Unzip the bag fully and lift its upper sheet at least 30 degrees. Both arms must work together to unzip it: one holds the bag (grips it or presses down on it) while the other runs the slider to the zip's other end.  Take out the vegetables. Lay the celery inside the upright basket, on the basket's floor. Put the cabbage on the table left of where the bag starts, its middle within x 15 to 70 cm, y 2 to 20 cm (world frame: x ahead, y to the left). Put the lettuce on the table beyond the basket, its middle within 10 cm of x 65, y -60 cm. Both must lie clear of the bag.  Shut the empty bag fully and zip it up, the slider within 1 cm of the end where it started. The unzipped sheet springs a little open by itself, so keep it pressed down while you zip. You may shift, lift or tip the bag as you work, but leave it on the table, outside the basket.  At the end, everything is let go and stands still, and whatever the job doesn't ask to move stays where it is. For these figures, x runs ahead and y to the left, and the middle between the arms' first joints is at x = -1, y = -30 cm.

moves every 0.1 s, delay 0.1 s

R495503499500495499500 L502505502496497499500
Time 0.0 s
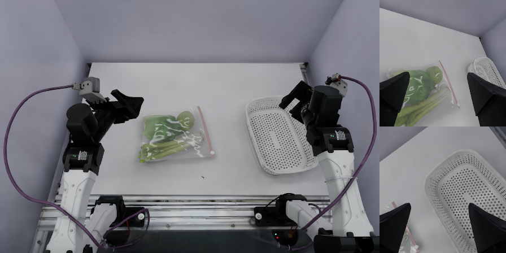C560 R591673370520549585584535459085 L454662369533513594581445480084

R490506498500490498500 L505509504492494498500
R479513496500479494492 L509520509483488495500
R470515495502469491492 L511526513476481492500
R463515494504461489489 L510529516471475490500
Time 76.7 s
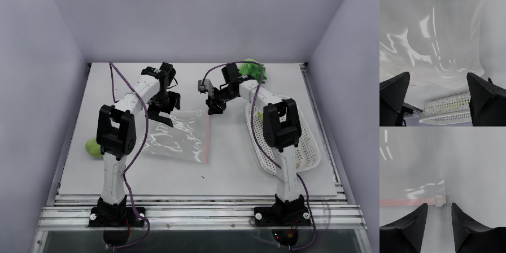C560 R522734406431572507508499600035 L484723388505600504529495595083

R501516496497502499500 L494553502494498507500
R502515495497502499500 L495552503494498507500
R502515495497502499500 L495552503494499507500
R502515494496502498500 L495552503494499507500
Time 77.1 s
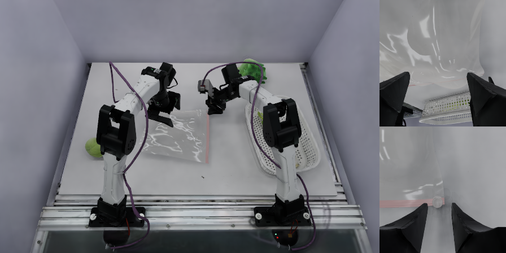C560 R522735406431572507508498600035 L484723388505600504529495595083

R502514494496501498500 L494553502494498507500
R502511495497501499500 L494553502494498507500
R502509496 L495553502494498507500
R501505498 L495552504494499507500
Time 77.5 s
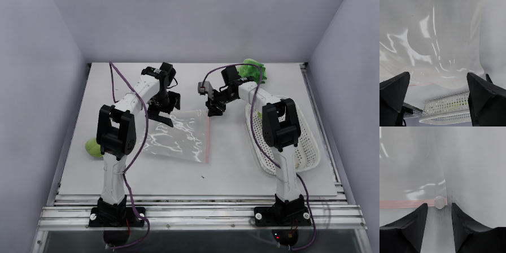C560 R522737405431572506509500600035 L484723388505600504529495595083

R501504498 L495551504494499507500
R501504497 L494552503494498507500
R501504498 L494553502494498507500
R501504498500500499465 L494553502493498507500
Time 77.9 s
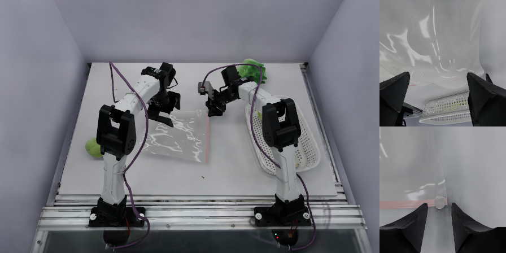C560 R522737405431572507510501599035 L484723388505600504529495595083

R501504497500500499465 L495553502494498507500
R501504500501499499476 L495552503494499507500
R500504498501499499486 L494553502493498507500
R500504498500499499486 L494553503494498507500
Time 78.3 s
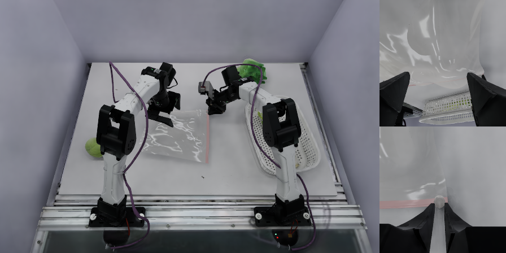C560 R523737405431572507511501599015 L484723388506600504529495595083

R500504498500499499486 L494553502494498507500
R500504498 L494553502494499507500
R500504498 L495553503494498507500
R500504498 L495552504494498507500
R500504498 L495552503494499507500
R500504498 L494553502494498507500
R500504498 L494553502494498507500
R500504498 L494553502494499507500
R500504498 L495552503494499507500
R500504491 L495551504494498507500
R499504485 L495552503494498507500
R498505470 L494553502494498507500
R497505459 L494553502494499507500
R496506450499499497490 L494553502494499507500
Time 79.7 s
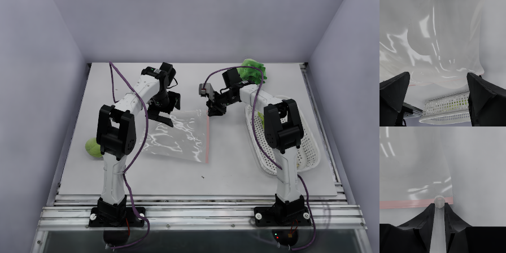C560 R522737400430571508510500599015 L484723388506600504529495595083

R495506448498499497490 L495552503494499507500
R494506449499500497490 L495552503494498507500
R494506449499500497490 L495552503494498507500
R493506449 L494553502494499507500
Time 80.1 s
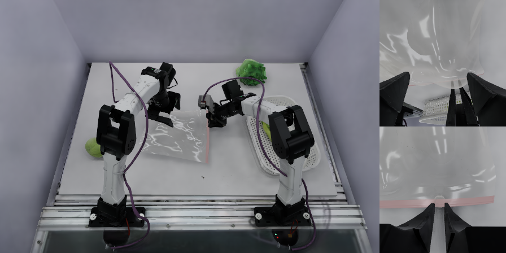C560 R522737385430571507510500600015 L484723388506600504529495595083

R492506450 L494553502494499507500
R491506451 L494553502494498507500
R491506451 L495552503494498507500
R490506451 L495552504494498507500
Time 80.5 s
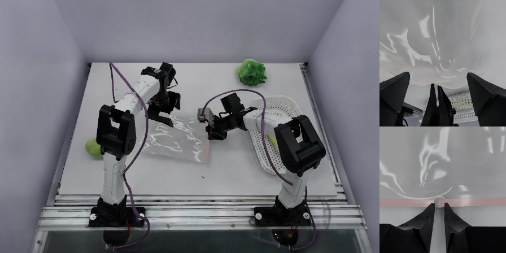C560 R521738370431572507510499600015 L484723388506600504529495595083

R489506450 L495552503494499507500
R488506450 L494553502494499507500
R488506450 L494553502494498507500
R487506451 L494553502493498507500
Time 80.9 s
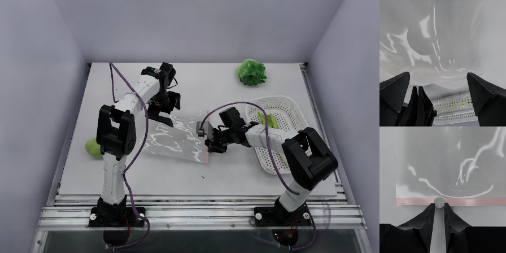C560 R520738357432573508511499599015 L484723389506600504529495595083

R487506451 L494552503494499507500
R489506459 L494553502493499508500
R491506467498498501490 L493553500493499508500
R496506475496497500490 L492554499492499509500
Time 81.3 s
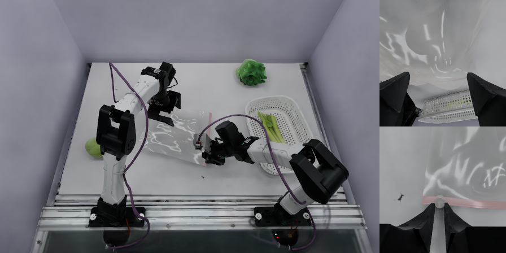C560 R517738346432572513515496599015 L485723389507600505529493595083

R498506478495495500490 L491554499492499509500
R499506479495494499490 L490554499492499510500
R499506479495493499490 L490554499492499510500
R499506480495493499490 L490554499492499510500
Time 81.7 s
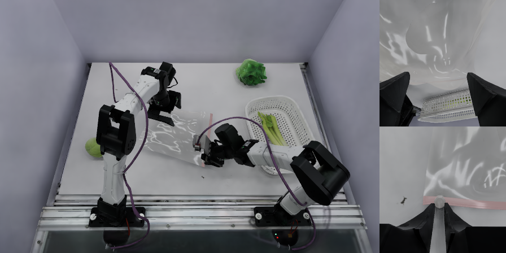C560 R517738346432572514516496599015 L485723389508600505529493595083

R500506480495493499490 L490554498492499510500
R500506480495493499490 L490554498492499510500
R500506480495493499490 L490554498492499510500
R499506475495493499490 L490554498492499510500
R499506470495493499490 L490554498492499510500
R499506467495493499490 L490554498492499510500
R500507464495493499490 L490554498492499510500
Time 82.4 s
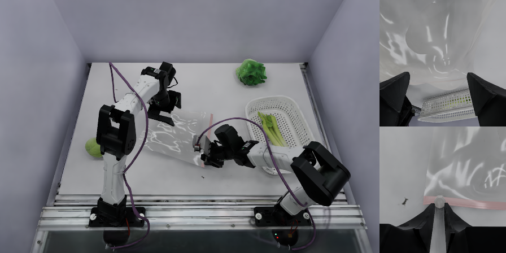C560 R516738345431571515517495598015 L485723390508600505529493595083

R501507467494492498490 L490554498492499510500
R503507469494492497490 L489554497492499511500
R504507472493491497490 L488554497492499511500
R505507472493491497490 L488554497492499511500
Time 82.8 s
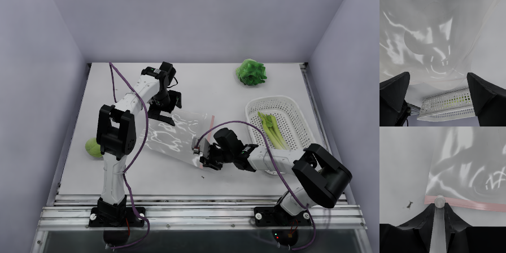C560 R515738343431570517518494598015 L485723390509599505529492595083

R505507472493491497490 L488554497492499511500
R505507472493491497490 L488554497492499511500
R505506474493491497490 L488554497492499511500
R504506475493492497490 L488554497492499511500
R504506475493492497490 L488554497492499511500
R504506475493492497490 L488554497492499511500
R505506476493492497490 L488554497492499511500
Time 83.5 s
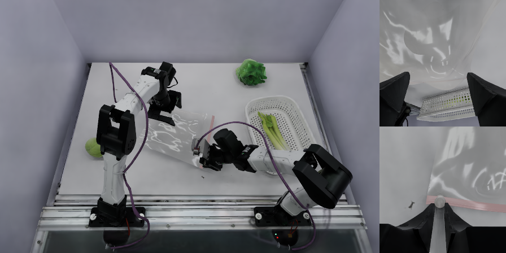C560 R515738343431570517517494598015 L485723390509599505529492596083

R505506477493492497490 L488554497492499511500
R505506477493492497490 L488554497492499511500
R505506478493493497490 L488554497492499511500
R505506478493493497490 L488554497492499511500
R505506478493493498490 L488554497492499511500
R505506478493493498514 L488554497492499511500
R505506478493493498514 L488554497492499511500
R505506479493493498513 L488554497492499511500
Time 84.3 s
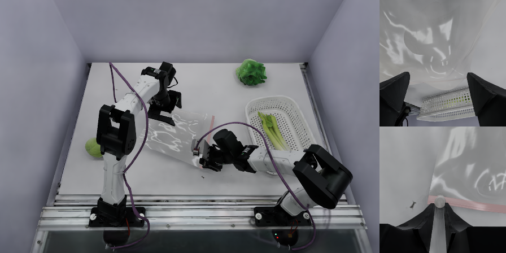C560 R515738341430570515515494599021 L485723390509599505528492596083

R506506485494496497500 L488554497492499511500
R506506486493497497500 L488554497492499511500
R506505486493498497500 L488554497492499511500
R506506487493499497500 L488554497492499511500
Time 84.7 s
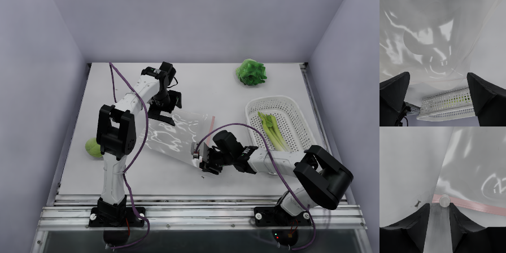C560 R514738340430570513511493599029 L486723390509599505528492596083

R506504492493499497500 L487554497492499511500
R505502497493499497500 L487554497492499511500
R505496499493499497500 L487554497492499511500
R505491501492500498500 L487554497492499511500
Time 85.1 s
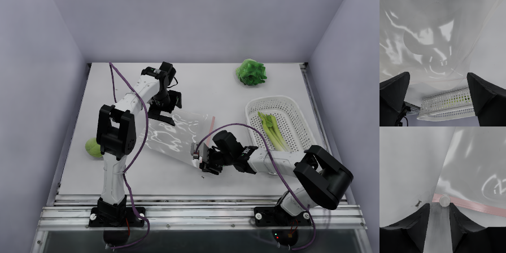C560 R515738340430571511509494599029 L486723390509599505528492596083

R507475501493501498520 L488546497492499510500
R510459501495501499520 L489538498493499510500
R512445502497502500540 L491519498495500508500
R510434511503504502527 L494500499497500505500
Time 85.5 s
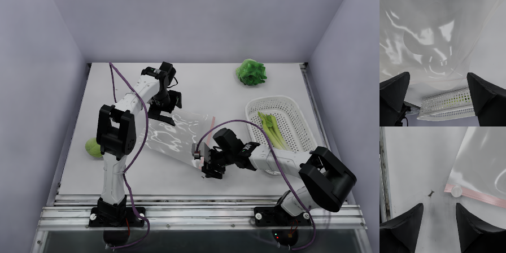C560 R518735334433575501506504600052 L486723390509599505528492596083

R507443518506505503528 L496481498499500503500
R508457520506505502511 L499462497501500501500
R506474521506505501507 L503452490502500499500
R502481523507505501500 L506448481502500499500
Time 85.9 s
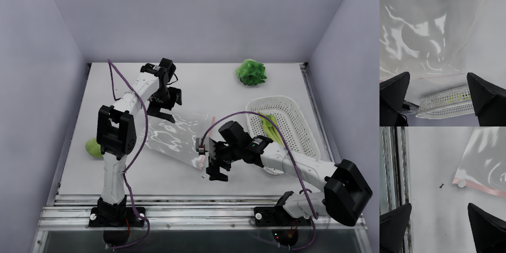C560 R521722331433574498505508600083 L486716392510599509528489595083

R498481526509505503500 L506457477501500499500
R495480528510505504500 L506465479501500499500
R493479529511505505500 L503479486
R493478530511505505500 L500490492
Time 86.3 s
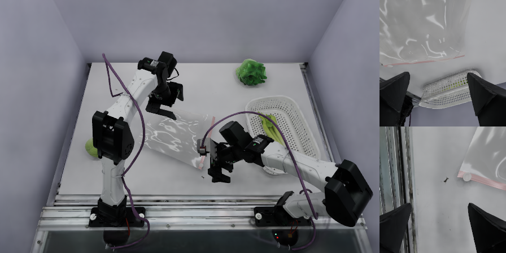C560 R522722331435576496505509599083 L488705387511599512530485594083

R493480528510505504500 L500496495
R495486522509504503500 L500497496
R497494513506503502500 L501496497
R500499507503502500500 L501496497
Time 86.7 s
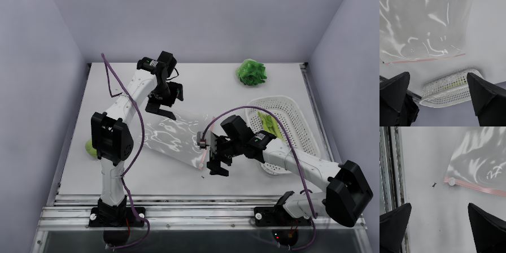C560 R520718337432573504508503600083 L488705386511599511529486595083

R501501503 L501497497
R501503500 L501500498
R501502499 L500502498
R500502498 L500502499
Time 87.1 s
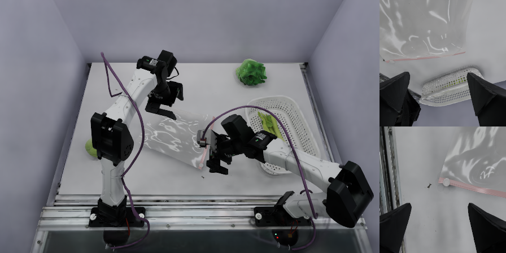C560 R520717338432573507510500600083 L488703385511599511529487595083

R500502498 L500502500
R500502498 L500502501
R500502498 L500502501
R500502498 L500502501
R500502498 L500502501
R500502498 L500502501
R500502498 L500502501
R500502498 L500502501
R500502498 L500502501
R500502498 L500502501
R500502498 L500502501
R500502499
R501502499
hold
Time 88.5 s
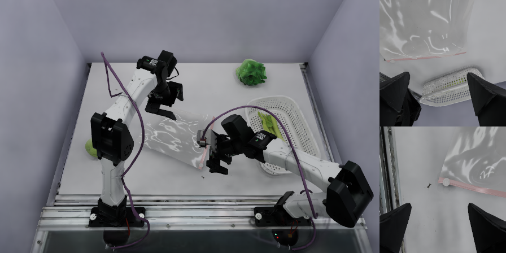C560 R520717338432573507510500600083 L488703385511599510528487595083

hold
hold
hold
hold
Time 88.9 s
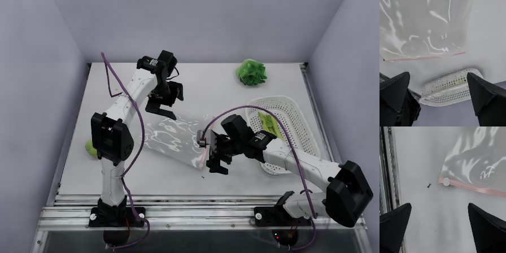C560 R520717338432573507510500600083 L488704385511599510528487595083

hold
hold
hold
hold
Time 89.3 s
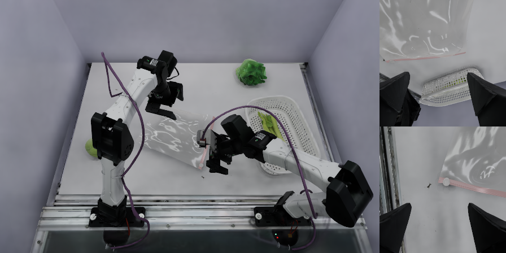C560 R520717338432573507510500600083 L488704385511599510528487595083

hold
hold
hold
hold
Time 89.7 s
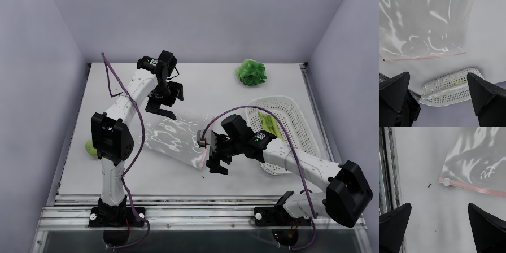C560 R520717338432573506510500600083 L488704385511599510528487595083

done
